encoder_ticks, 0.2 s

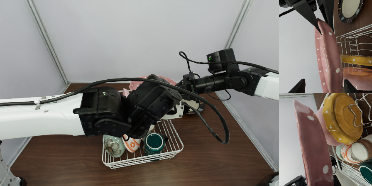R joints 27 82 70 -25 -43 71, 299 -124 270, 22 87 -45, -25 -39 -89, 17. L joints -79 106 102 -34 -54 55, 231 -40 305, 88 -29 -37, -36 9 -93, 55. Camera -87 5 582, 77 0 -63, 0 -100 0
2350,2976,2839,1759,1559,2858,17,1154,3259,3206,1656,1435,2676,55

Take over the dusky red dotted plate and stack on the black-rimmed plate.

2349,2962,2842,1830,1588,2837,0,1113,3244,3180,1531,1432,2496,55
